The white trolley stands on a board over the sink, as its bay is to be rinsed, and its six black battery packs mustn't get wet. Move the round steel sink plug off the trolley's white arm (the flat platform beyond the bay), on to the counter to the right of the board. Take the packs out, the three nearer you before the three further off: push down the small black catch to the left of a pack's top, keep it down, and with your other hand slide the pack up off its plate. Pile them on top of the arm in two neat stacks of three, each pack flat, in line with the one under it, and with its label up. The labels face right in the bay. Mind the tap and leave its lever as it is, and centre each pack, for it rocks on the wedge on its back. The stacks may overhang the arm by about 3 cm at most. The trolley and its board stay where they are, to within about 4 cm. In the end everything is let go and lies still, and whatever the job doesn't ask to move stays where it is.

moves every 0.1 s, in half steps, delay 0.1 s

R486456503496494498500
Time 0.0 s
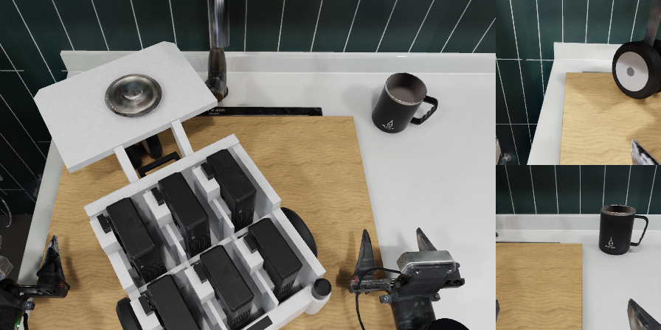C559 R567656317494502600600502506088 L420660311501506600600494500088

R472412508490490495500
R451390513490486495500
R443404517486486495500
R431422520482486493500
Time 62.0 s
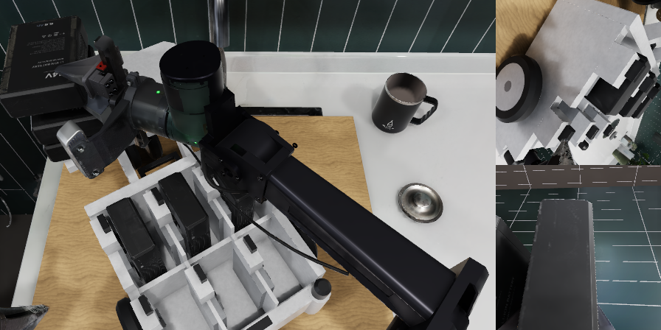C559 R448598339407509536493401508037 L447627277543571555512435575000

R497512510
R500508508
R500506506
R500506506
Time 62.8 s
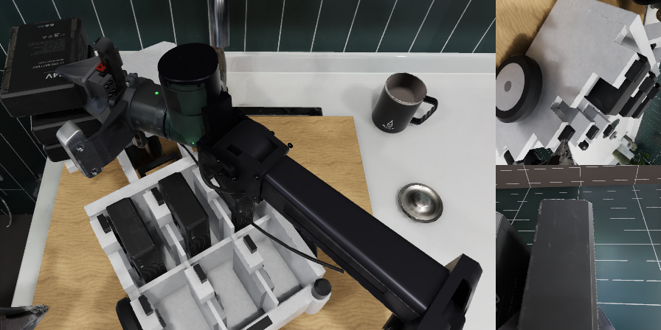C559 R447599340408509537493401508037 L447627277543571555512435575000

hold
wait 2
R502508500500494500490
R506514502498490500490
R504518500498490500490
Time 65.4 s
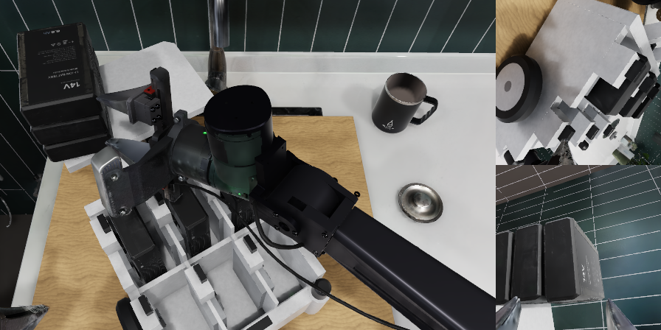C559 R463599323412516545504408540059 L447627277543571555512435575000

R514604471446530493500
R513606475446530491500
R513608475446530491500
R513610475448530491500
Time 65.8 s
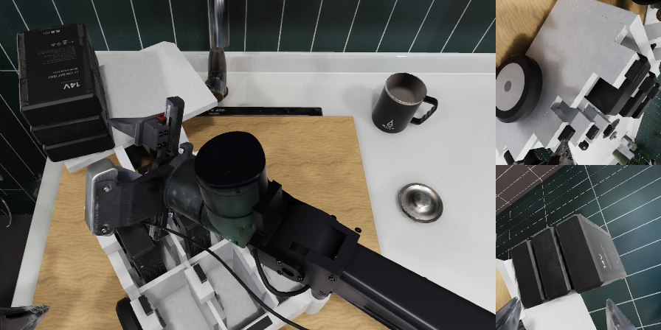C559 R464602318419518555522421557059 L447627277543571555512435575000

R513610473449530489500
R515608473451530489500
R518612471451530487500
R518614471451530485500
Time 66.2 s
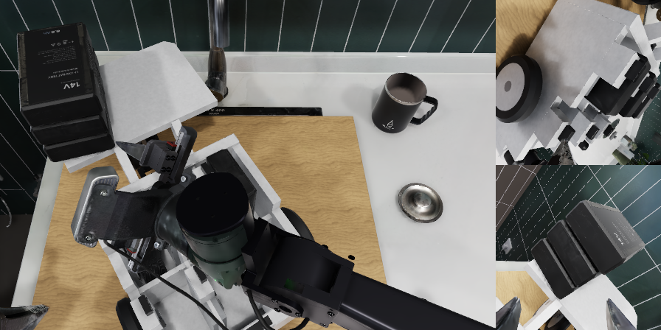C559 R465606312426522563540439568059 L447627277543571555512435575000

R520612471453530485500
R521610473455528484500 L504490528500496502500
R521606473457526484500 L509480557498492502500
R521598481467520480500 L517478549498500500500
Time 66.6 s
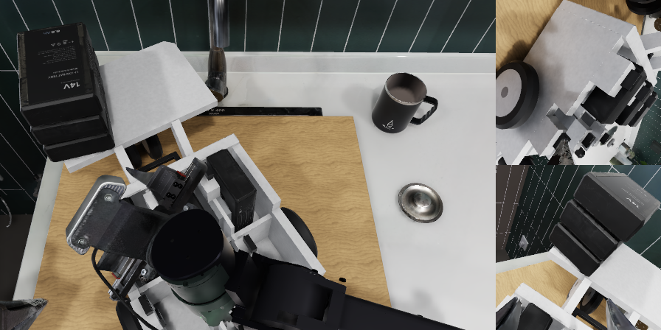C559 R466611307433530568556459573059 L446626282537573557507437577000

R521598483467520478500 L521476547500504500500
R521598483465524480500 L519472557498500500500
R519596483469520476500 L515476551500498500500
R521596487467522478500 L519482549500498500500
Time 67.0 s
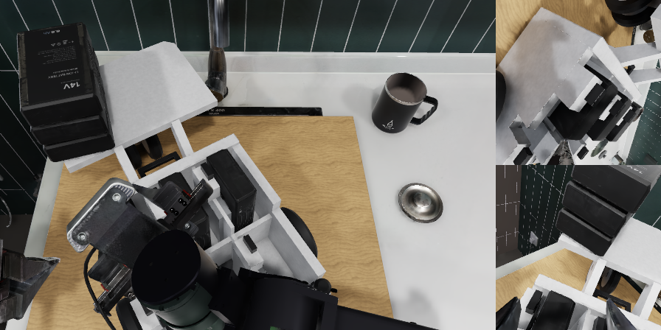C559 R467614304438536570565475571059 L449623293534576556506439579000

R523596489467524478500 L517484551498496500500
R525592489471518476500 L514484541
R527592489471518476500 L518496531
R527588491471520476500 L519502525502502496500
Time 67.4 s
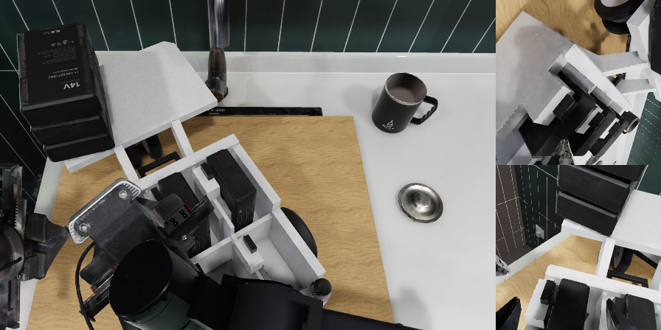C559 R467618303442542570574490567059 L452622301531577555505441580000

R527588491473520475500 L521504525
R528584494482514471500 L515500515
R528580494484512471500 L513502511
R528576494484510471500 L514504509
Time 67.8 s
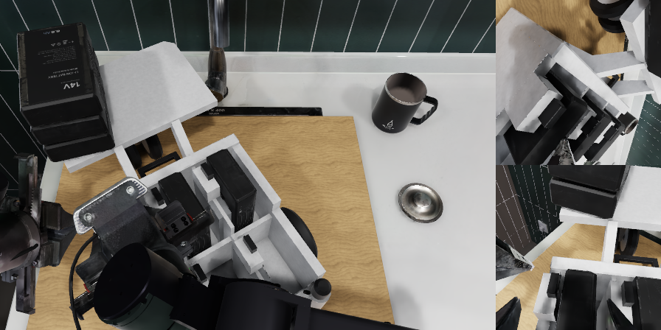C559 R466620302446547570579500561059 L454624304532577555505440580000

R528578494484510471500 L514506509
R530578492484510471500 L514504509
R530578492484510471500 L512504509
R530576492484510471500 L511504511
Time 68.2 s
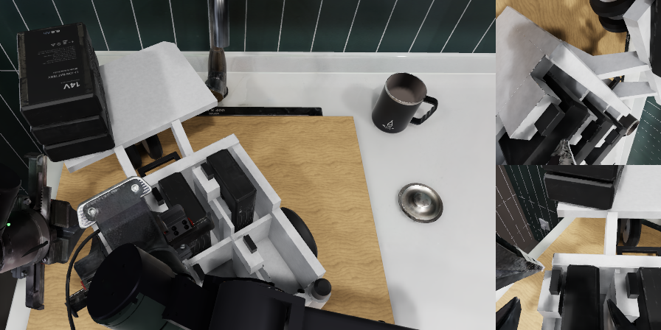C559 R466621302448550569582506557059 L455626306532577555505441580000

R530574494486508469500 L510502509
R530572494488506467500 L508498504
R530570494492504466500 L504494502
R530570494492502466500 L502494502
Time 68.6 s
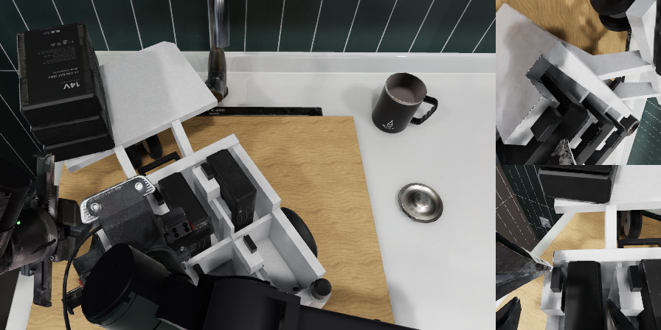C559 R466622302449552569583510554059 L456627307532577555505440580000

R530570494494502466500 L502494502
R530570494494502466500 L502494502
R530558494496502470500 L502496500
R526540495495500476500 L502496500
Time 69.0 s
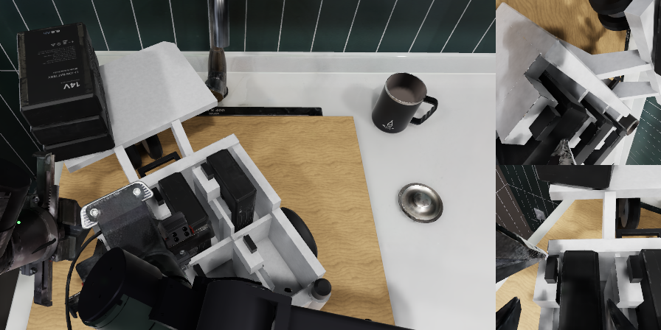C559 R468627301453556568584504554059 L457627307532577556505440580000

R520528497497500484500
R514520499499500488500
R510510501498500494500
R506504500
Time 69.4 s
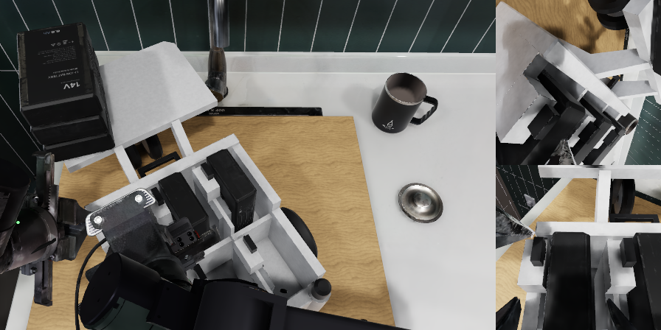C559 R470630301457560568584499554059 L457627307532576556505440580000

R502502500
hold
hold
hold
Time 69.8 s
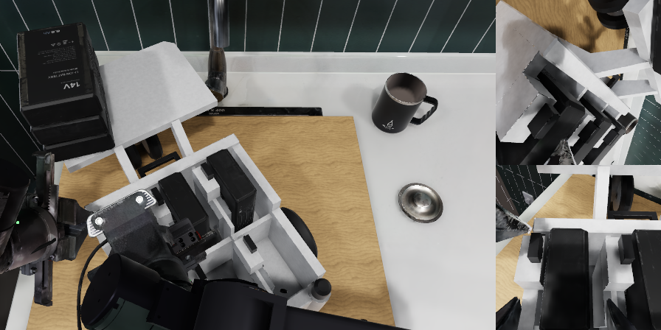C559 R470631301458560567584499554059 L457626307533576556505440580000

R498526504 L502514502
R495550510 L504530502
R493558510 L504538500
R492546508 L502536500
R494522504 L500532500
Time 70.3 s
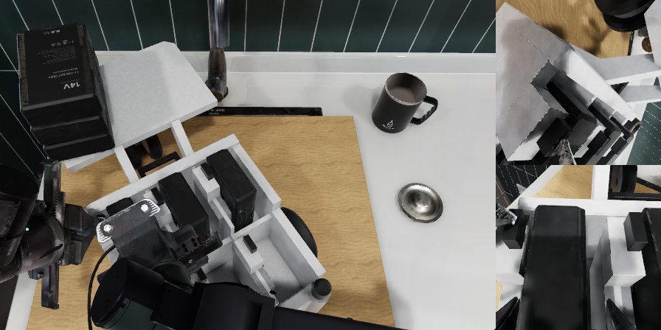C559 R470642303459562567584497553059 L457632307533576556505440580000

R494502500 L500534500
R496496500502500504460 L500530498
R498496500500500502460 L500520498
R498496500500500502460 L500518498494500506500
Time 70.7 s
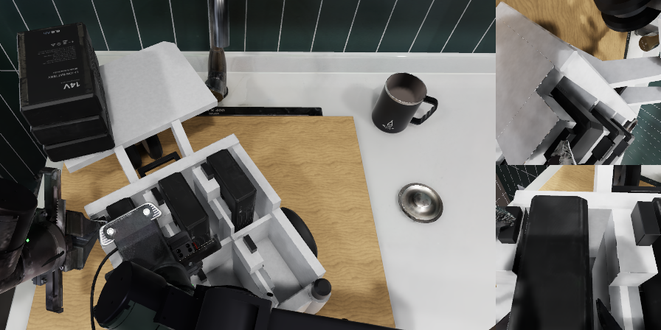C559 R469643302457561567584499554037 L457634307534573558503437578000

R502496500502500500464 L500518496494500506500
R502496500502500500464 L498520496494500506500
R502498502502502500464 L498520496494500504500
R500476508506504506490 L498520496494500504500
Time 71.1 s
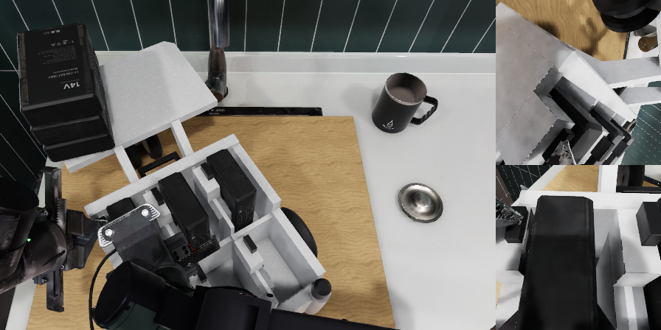C559 R469643302457561567584499554037 L457633307534573559503437577000

R497452514509506513490 L498518496494502504500
R497430514509508515490 L498518496494502506500
R497408516511508517490 L500518494494502504500
R499388518513508517490 L500518494494502504500
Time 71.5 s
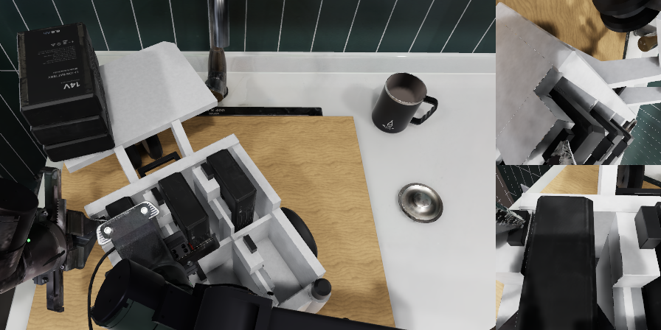C559 R469639302457561566584500554037 L457633307534573559503437577000

R499382518513508515490 L500518494494502504500
R503378512517508519490 L496506492492502506500
R510382507521510521490 L495496490492500504500
R512394503519508519490 L493490488494502504500
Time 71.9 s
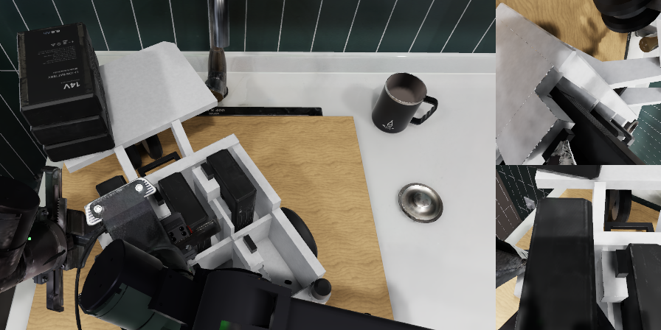C559 R470625303457558569584499554037 L457633307533575557504438578000

R521376491529508528490 L477466475
R531356482538510536490 L462444462
R535352484544506536490 L448434453
R532362492544504534490 L443442447
